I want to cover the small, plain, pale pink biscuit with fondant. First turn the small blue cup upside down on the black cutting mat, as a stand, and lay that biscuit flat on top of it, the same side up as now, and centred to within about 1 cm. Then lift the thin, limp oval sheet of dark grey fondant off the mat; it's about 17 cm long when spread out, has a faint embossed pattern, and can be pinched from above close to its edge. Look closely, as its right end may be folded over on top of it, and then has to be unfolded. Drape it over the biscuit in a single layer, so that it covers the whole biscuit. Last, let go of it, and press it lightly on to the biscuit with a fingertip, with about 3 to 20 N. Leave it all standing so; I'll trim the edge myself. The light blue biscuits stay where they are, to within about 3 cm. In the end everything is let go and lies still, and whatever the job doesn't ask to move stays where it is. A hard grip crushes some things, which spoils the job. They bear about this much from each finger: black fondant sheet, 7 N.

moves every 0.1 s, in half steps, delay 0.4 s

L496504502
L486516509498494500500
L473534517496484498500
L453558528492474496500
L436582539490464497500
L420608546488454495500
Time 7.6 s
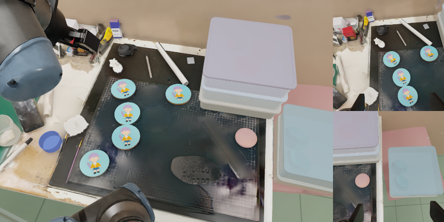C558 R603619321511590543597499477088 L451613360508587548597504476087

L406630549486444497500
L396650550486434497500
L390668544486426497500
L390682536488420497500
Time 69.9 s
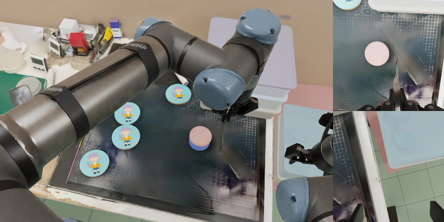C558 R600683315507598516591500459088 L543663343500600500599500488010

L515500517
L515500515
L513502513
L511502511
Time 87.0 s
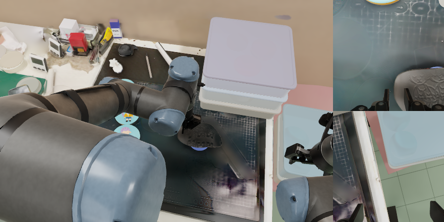C558 R600683315507598516591500459088 L513708358500600500599500488024

L540486492500500500476
L542492492500500500476
L544496492500500500476
L542500492
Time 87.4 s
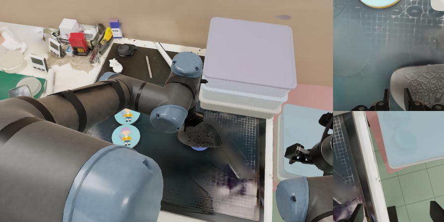C558 R600683315507598516591500459088 L516704358500600500599500488024

L534502492500500500487
L532504492
L530504492
L530504494
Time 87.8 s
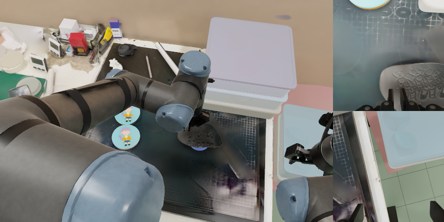C558 R600683315507598516591500459088 L521703357500600500599500488000

L528504495
L526504495
L524504495
L522504495
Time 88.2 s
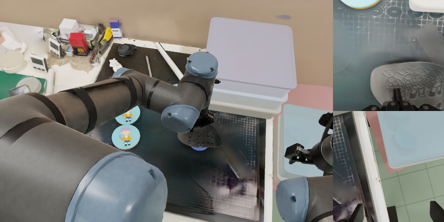C558 R600683315507598516591500459088 L524703356500600500599500488000

L518504497
L516506497
L512510497
L510512497
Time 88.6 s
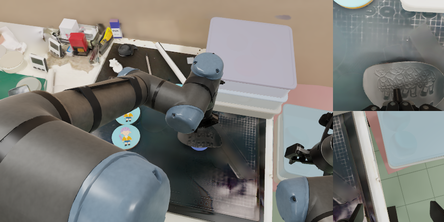C558 R600683315507598516591500459088 L528703356500600501599500488000

L508512498
L508512498
L508512498
L506512498
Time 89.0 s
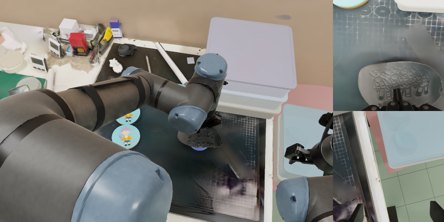C558 R600683315507598516591500459088 L529703355500600500599500488000

L506512498
L506510498
L506510498
L506510498
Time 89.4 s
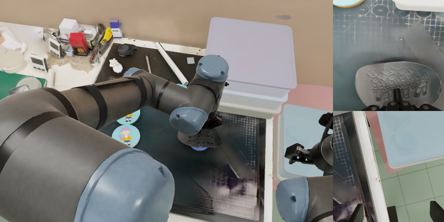C558 R600683315507598516591500459088 L530704355500600500599500488000

L506510498
L504510500
L504510500
L504510500
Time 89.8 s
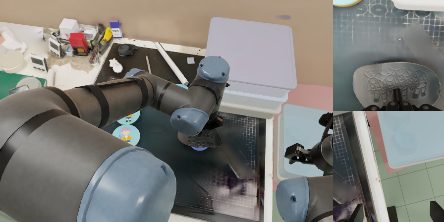C558 R600683315507598516591500459088 L531705355500600500599500488000

L506510500
L504508500
L504508500
L502506498
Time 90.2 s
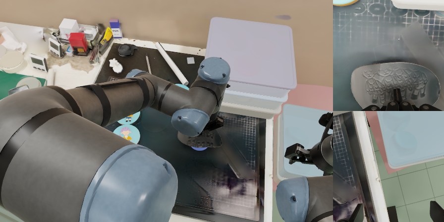C558 R600683315507598516591500459088 L531706355500600500599500488000

L502504498
L500504498
L500504498
hold
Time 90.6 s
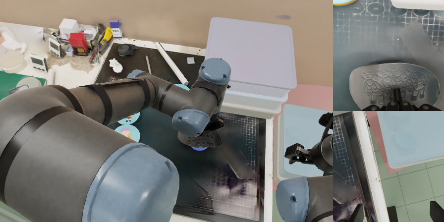C558 R600683315507598516591500459088 L532707355500600500599500488000

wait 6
L500500502
L500502502
L500504502
L500504502
L500506500
L500506500
L500504500
hold
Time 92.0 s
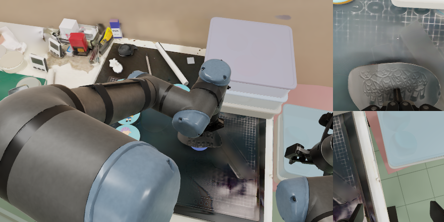C558 R600683315507598516591500459088 L532707355500600500599500488000

hold
hold
hold
hold
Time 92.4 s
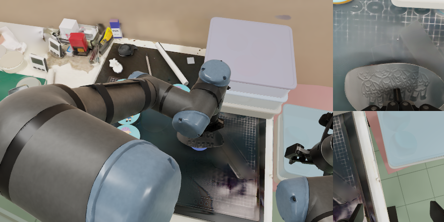C558 R600683315507598516591500459088 L532708355500600500599500488000

hold
hold
hold
L500502500
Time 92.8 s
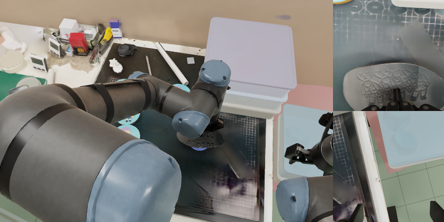C558 R600683315507598516591500459088 L532708355500600500599500488000

hold
L500504500
L500504500
hold
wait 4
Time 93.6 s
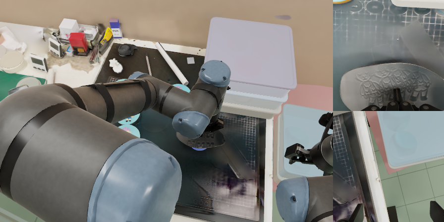C558 R600683315507598516591500459088 L532708355500600500599500488000

hold
L500502500
hold
hold
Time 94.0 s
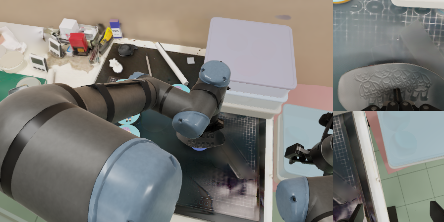C558 R600683315507598516591500459088 L532709355500600500599500488000

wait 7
L500490498
L500478500
L500472500
L496460500
L494454502
L490452503
L488450505
L486448505
L486450505
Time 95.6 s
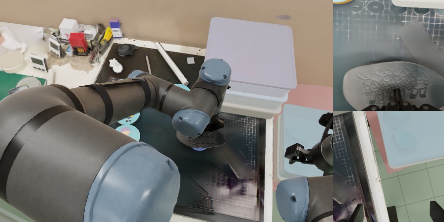C558 R600683315507598516591500459088 L532706354500600500599500488000

L480454505500500500540
L474458505500500500540
L468460506500500500540
L464462506500500500540
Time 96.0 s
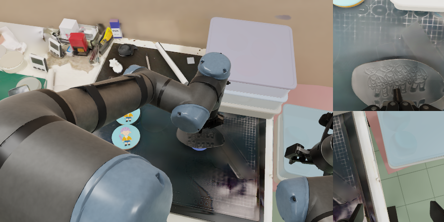C558 R600683315507598516591500459088 L530701355500600500599500488000

L462464506500500500540
L462466506500500500540
L470474504500500500540
L468474504500500500540
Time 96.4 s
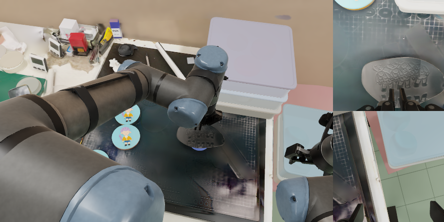C558 R600683315507598516591500459088 L527696355500600500599500488019

L468474504500500500540
L464474504502500500527
L460472504502500500512
L458472504502500500508
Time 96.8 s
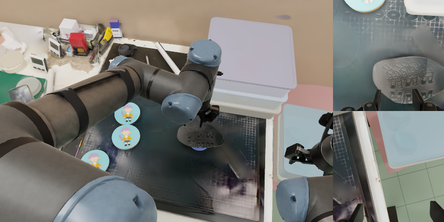C558 R600683315507598516591500459088 L523692356500600499599500488060

L458470504
L466476504
L476482501
L486488501
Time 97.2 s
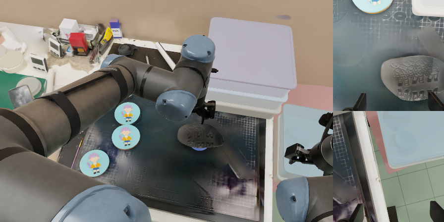C558 R600683315507598516591500459088 L519690356500600500599500488085

L492492500
L496496500
hold
hold
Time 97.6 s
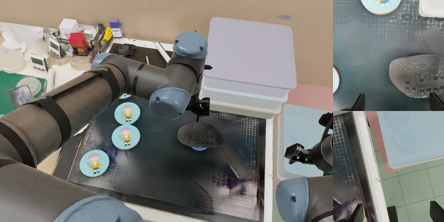C558 R600683315507598516591500459088 L515687357500600500599500488087

hold
hold
hold
hold
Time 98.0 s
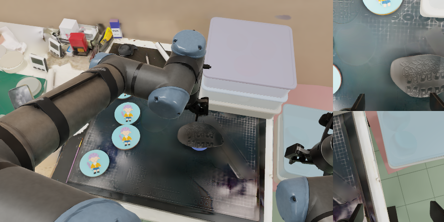C558 R600683315507598516591500459088 L514687357500600500599500488087

hold
hold
hold
hold
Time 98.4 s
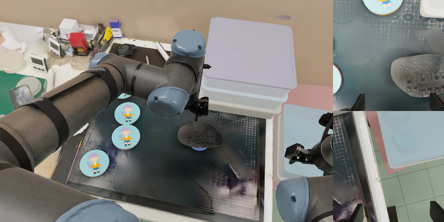C558 R600683315507598516591500459088 L514686357500600500599500488087

hold
hold
hold
hold
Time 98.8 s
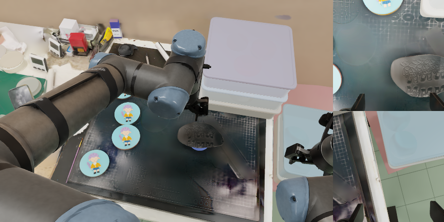C558 R600683315507598516591500459088 L514686357500600500599500488087

hold
hold
